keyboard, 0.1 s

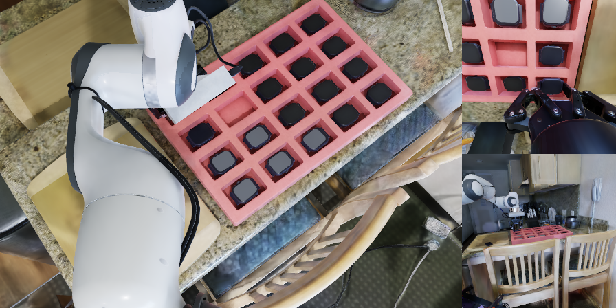R -110 805 413, 0 100 -2, -80 -1 -61, 61. Camera 848, 0 94 35, 100 0 0

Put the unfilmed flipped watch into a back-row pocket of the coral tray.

> x11
